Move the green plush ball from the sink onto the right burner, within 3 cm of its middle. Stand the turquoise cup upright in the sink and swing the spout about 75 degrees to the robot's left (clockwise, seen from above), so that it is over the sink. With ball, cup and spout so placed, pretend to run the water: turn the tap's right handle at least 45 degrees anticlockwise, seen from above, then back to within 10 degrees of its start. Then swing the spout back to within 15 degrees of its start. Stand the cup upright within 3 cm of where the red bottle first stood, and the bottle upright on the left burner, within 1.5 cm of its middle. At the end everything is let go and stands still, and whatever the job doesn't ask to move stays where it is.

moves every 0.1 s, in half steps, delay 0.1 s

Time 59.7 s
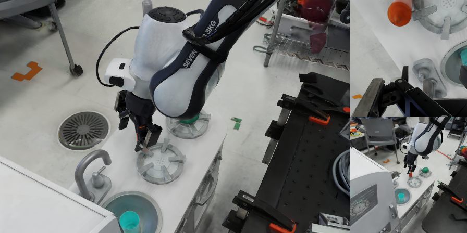C549 R473674380474596492556508417072e564530360

R525504570493532489500
R522504560492528491500
R518504553492526491500
R514504540494520494500
R512506534494516494500
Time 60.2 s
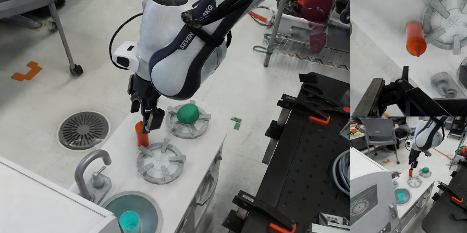C549 R477674392478597495541504409071e565530361

R510506527493514496500
R509508522493512496500
R508508520493512496500
R508510520495512496500
R506510515494508498500
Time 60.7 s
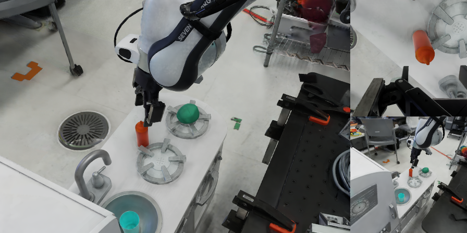C549 R479673396480598495535503407071e566530362

R506510515494508498500
R506512515495508496500
R505512510494508498500
R504512508494506498500
R501512503494504498500
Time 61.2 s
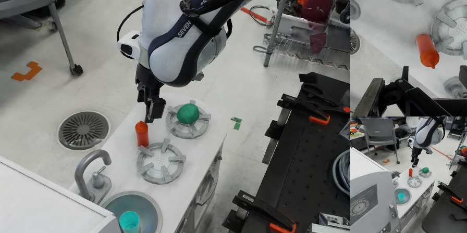C549 R480673398481598496532502405071e566530362

R500512500494504498500
R500512500
R500512500
R500512500
R497512501
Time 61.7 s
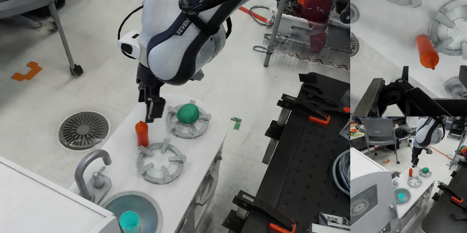C549 R480674398482598494530500405071e566531362

R497510501
R497506501
hold
hold
R499496497
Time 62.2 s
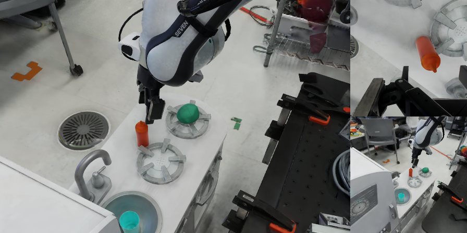C549 R480675399481598494529500404071e566532362

R499496497
R499498496
R499498496
R499498496
hold
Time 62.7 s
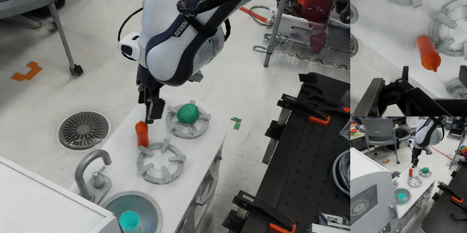C549 R480675399481598494530500405071e566533362

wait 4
R500510500
R499522497
R492546499
R485564501
R482560504
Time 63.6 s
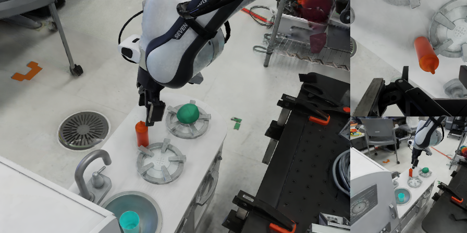C549 R480678398482598493530499405071e565535362

R477562505
R477556505
R477550507
R481540506
R483534507
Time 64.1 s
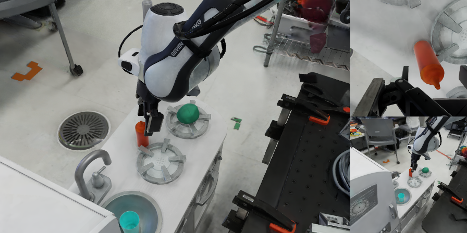C549 R478687397481598492530498405071e564544362

R485530506
R487528506
R488528504
R490526505
R492522504
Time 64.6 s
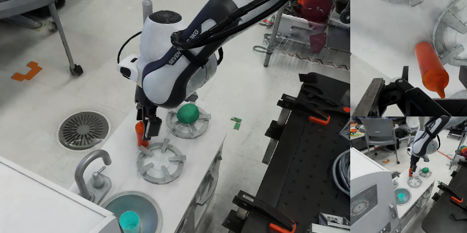C549 R477691397481598492530498405071e563548361

R495520503
R497514501
R497510501
R497508503
R496506505
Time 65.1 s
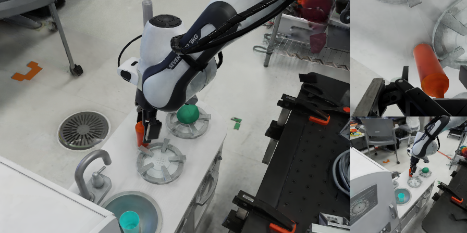C549 R478692396481598492530498405071e563550361

R496506505
R496506505
R496506505504498501460
R496506505504498501460
R497506508504498501460
R498504506504500501460
R498502506502500501460
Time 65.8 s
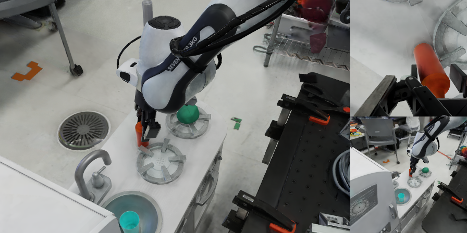C549 R477693396481598493531499405040e563550360

R499500502502500501460
R503502497500500500466
R503502497500500500466
R503502497500500500466
R503502497
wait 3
R503502497
R503502497
R503502497
R503502497
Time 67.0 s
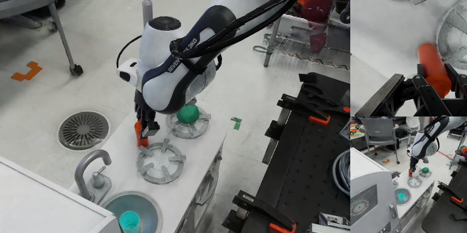C549 R477693397480598494531500405034e563550360

R503502497
R503502497
R503502497
R503502497
R503490497
R503480497
R505458497
R505434497
R522410478
R541394459
R565406439
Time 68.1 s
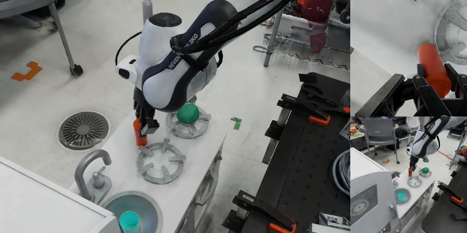C549 R476687396479598495532502405033e563544360

R580424424496502494490
R585440423496504494490
R570454443497504495490
R555470455
R541482465
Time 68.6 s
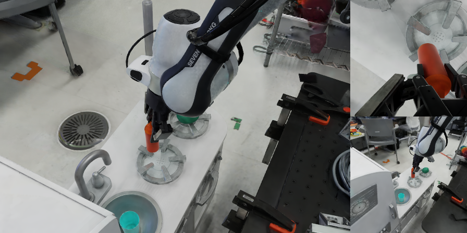C549 R487681384480598494532500405033e564531360

R530488474
R516496482
R507498492
R499500497
R494502500
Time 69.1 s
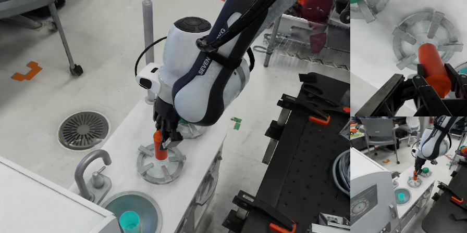C549 R491683381481598493532499405033e564529360

R492506499
R489508501
R488510504
R485504506
R485498506
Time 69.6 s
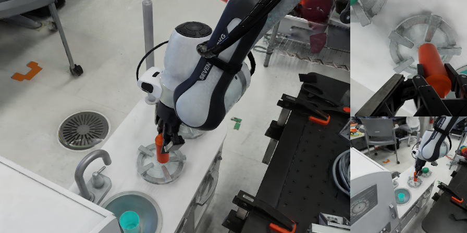C549 R492686380482598493532499405033e564531360

R485494508
R485492508
R485492508
R487492506
R490494505
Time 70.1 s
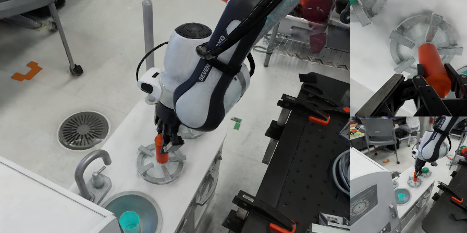C549 R491686380481598494531500405033e563531360

R495496503
hold
hold
hold
hold
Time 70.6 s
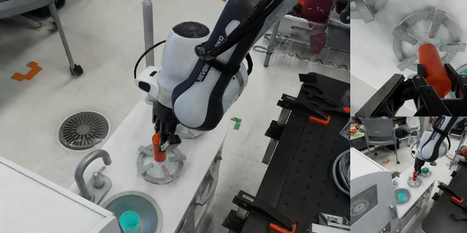C549 R490685381481598494530500405033e563531359

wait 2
R500506500
R497512501
R497512501
R497518501
R497522501
R497520501
R497520501
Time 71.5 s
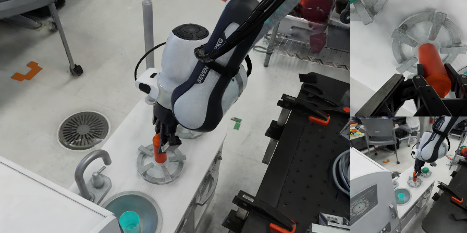C549 R490687381481598494530500405033e563533359

R497520501
R498514499
R498508499
R498504499
R497502501
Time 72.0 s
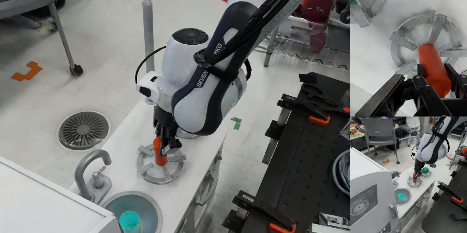C549 R490689380482598494530499405033e563535360

R497502501
R497502501
R497502501
R497502501
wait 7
R500500500499498502538
R500500500499498502538
R500500500499498502538
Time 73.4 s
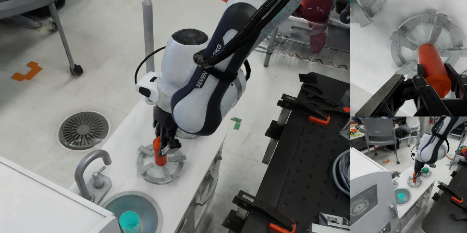C549 R490690380481598494530500405041e562535359

R500500500499500502530
R500488500499500502521
R500476500499500502513
R501448498
R503422497
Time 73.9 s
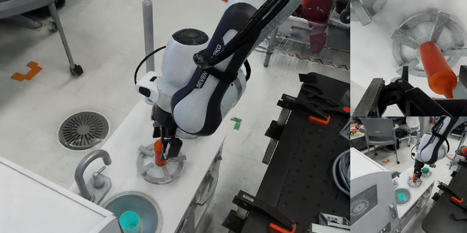C549 R489689381480598495531501405072e562534359

R497408470498504499500
R494402441497508497500
R489420412495512496500
R487440394495512496500
R486458390495512496500
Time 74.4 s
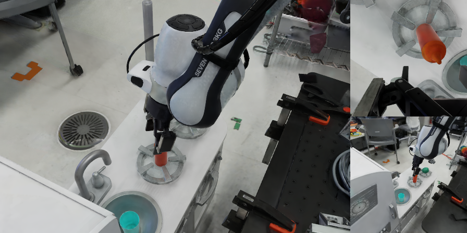C549 R485678376479598495530502405071e562526356

R487472394497514497500
R489482401499514496500
R488486410501514496500
R487500413501514496507
R487512418501516496507
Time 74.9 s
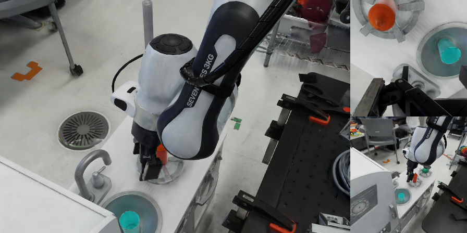C549 R478676355479598495526500404073e554523344

R487522424499516496505
R490546435499516497500
R488564447501516498500
R489570465500516500500
R488572479500514500500
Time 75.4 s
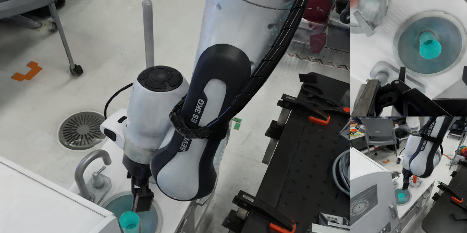C549 R476683341480598495521500402079e548527335

R489566488500514500500
R489558494500512500500
R490544499500512500500
R492536499500512500500
R492530499500510500500
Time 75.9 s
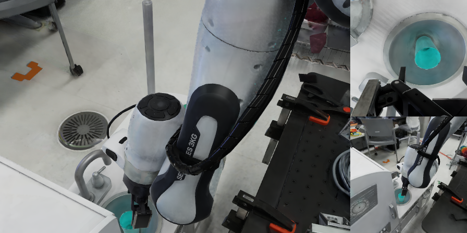C549 R475693339480598496519500402079e546537333

R494526498500510500500
R494524498500510500500
R496522499501510498500
R496522499501510498500
R498522499501510498500
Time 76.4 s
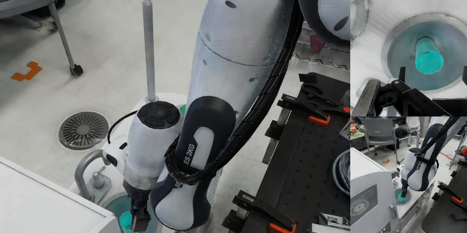C549 R475697339480598496517500402079e545541332

R499516497501508498500
R498510499500508500500
R500506500500508500500
R500502500500508500500
R500502500499508497500
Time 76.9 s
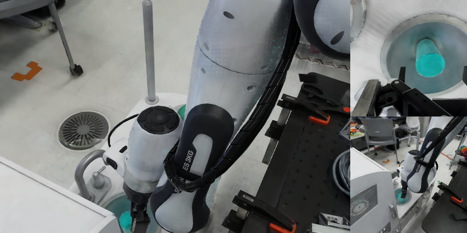C549 R474699339479598497517500401079e545543331

R500502500499508497500
R501502498499506497500
hold
R503502497
R498516499
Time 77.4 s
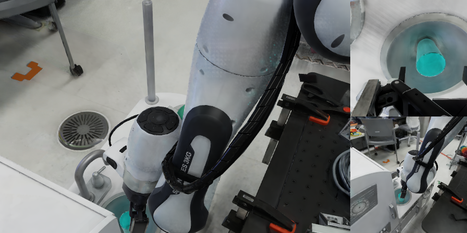C549 R474699339479598497514500401079e545544331

R491530503499504497500
R484546503
R482556503
R480556502
R482550503
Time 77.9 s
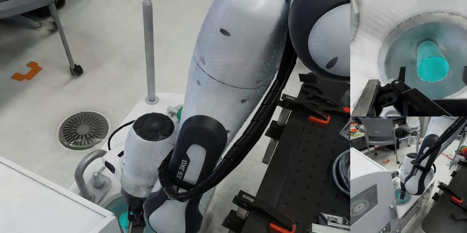C549 R473705339480598497512499401079e545549330

R485542501
R489534503
R491528501
R493524502
R495518503
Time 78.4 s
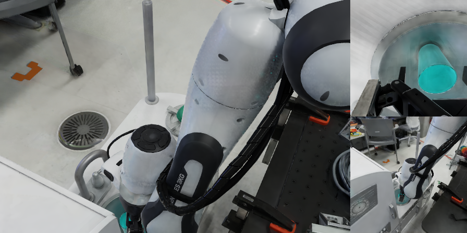C549 R471711339480598497512500401079e545556329

R499514502
R504512501
R506506502
R506500500
R504498501
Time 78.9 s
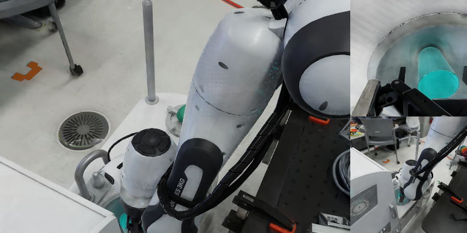C549 R471714339480598497512500401079e545559328

R504498501
R504498501
R504498501
R504498501500502500460
R504498501500502500460
R504498501500502500460
R502498501500500500460
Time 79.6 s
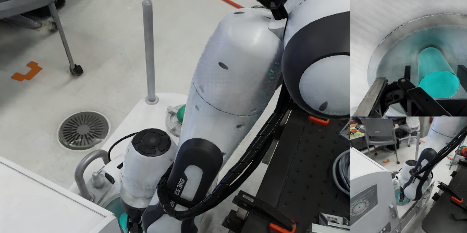C549 R472714339480598497512499401061e545559328

R502498501500500500460
R502498501500500500460
R502498501500500500460
R502498501500500500460
hold
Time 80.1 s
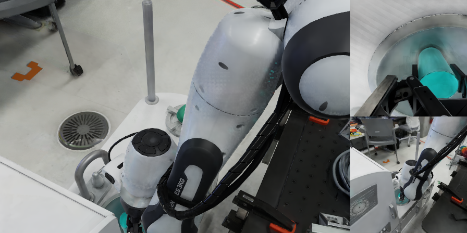C549 R472714339480598497511500401047e545559328

hold
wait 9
R498486499
R498474499
R498448499
R500426500
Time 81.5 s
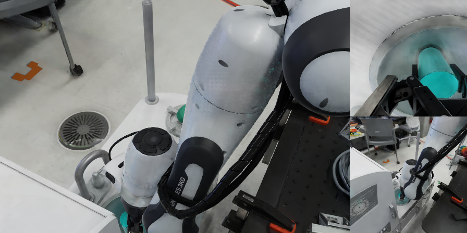C549 R472711339480598497512500401047e545555329

R501398515500504500490
R508376528499508497490
R513372557499510497490
R518374580499510497490
R525400590497508497490
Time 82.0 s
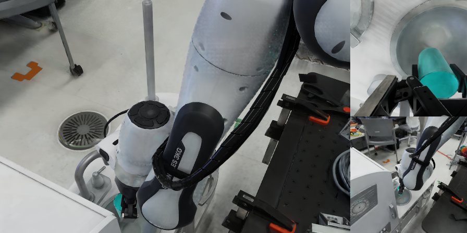C549 R470695345478598500508501400047e545542331

R527426591496506494490
R523446583496504494490
R516462577
R508470577497498497490
R506476578
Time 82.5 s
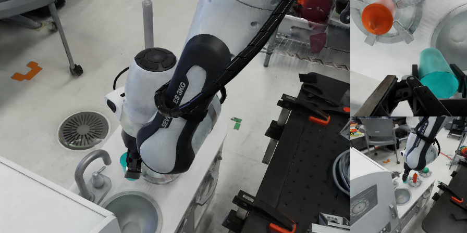C549 R474682364480598501499501400047e550530339

R502480583496496499490
R496484587
R492486588496496501490
R489490589496496501490
R487494590496494501490
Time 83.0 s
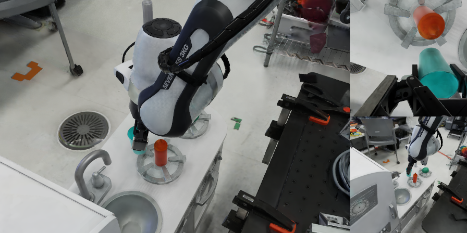C549 R477677382481598502496501400047e554528347

R484500573497494501490
R482506568497494503490
R482512566497494503490
R479534563497494503490
R477550562497496501490
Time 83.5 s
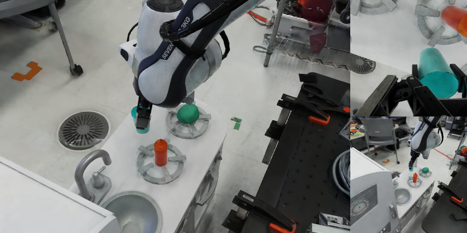C549 R478675395481598502494501400047e558531352

R473576550
R469590536
R468588525499494504490
R475582519499494504490
R478570514499494504490
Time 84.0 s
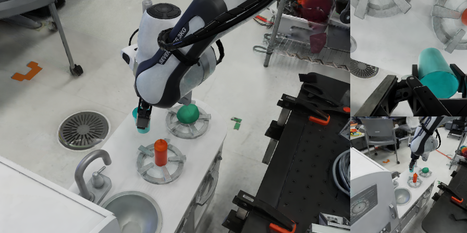C549 R477687400481598502493500400047e558542355

R482554511499494504490
R482546511499494502490
R482538511499494502490
R482534509499494502490
R485534508499494502490
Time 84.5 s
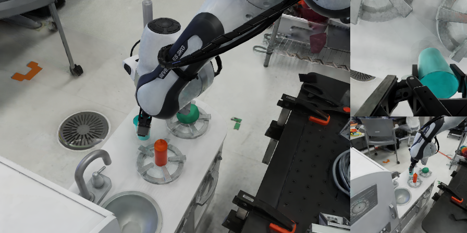C549 R477693401481598502492500400047e558549355

R485530506499494502490
R488528504499494502490
R489526503499492502490
R489520501499492502490
R491516501499492502490
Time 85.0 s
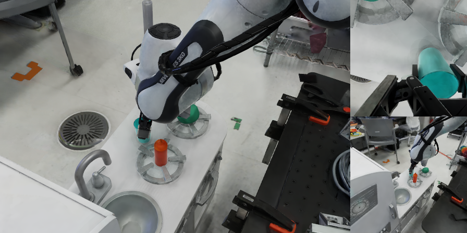C549 R477696401481598502492500400047e558553354

R489512503499494502490
R488512504499494502490
R488510504499494502490
R488510504499494502490
R488510504499494502490
R490510505499494502490
R494508506
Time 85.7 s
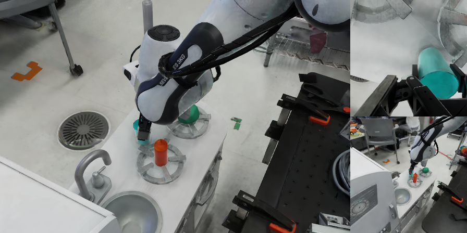C549 R476697400481598501494500400047e558554354

R498506506
R499502504
hold
hold
R499496497
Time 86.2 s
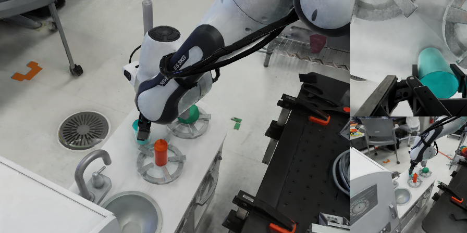C549 R476698401480598501495500400047e559556355

hold
hold
hold
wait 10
R503498499500500500531
R503498499500500500531
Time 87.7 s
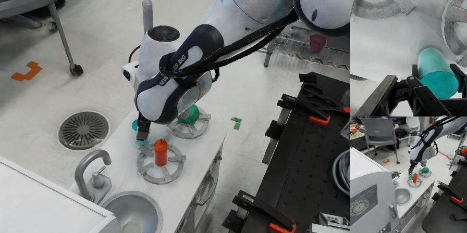C549 R475698401480598501495500400047e559556355

R503498499500500500531
R503498499500500500524
R503488499500500500515
R502478501500500500506
R502446501
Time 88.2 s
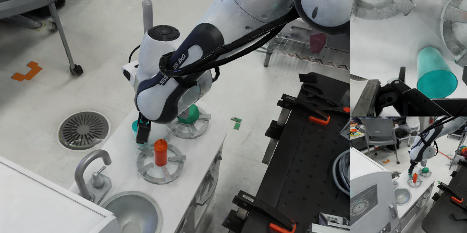C549 R476697401480598500496499400078e559553355

R504418499
R516388495
R529368489
R547364480
R558370473
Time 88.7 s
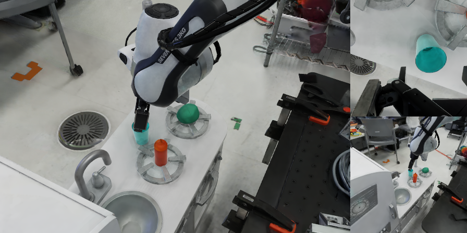C549 R476680401480598501497500400078e560538356

R559386469
R553400467
R544418470
R532432475499506504500
R519452481501506504500
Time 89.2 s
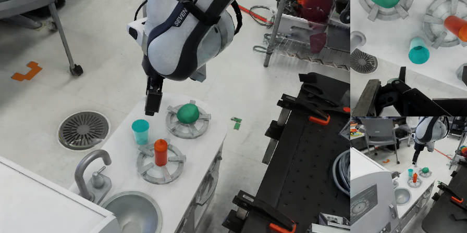C549 R486662397482598500498500400078e564517354

R509466486500506506500
R499480491500506506500
R492490497500506506500
R487494500500506506500
R484496503500506506500
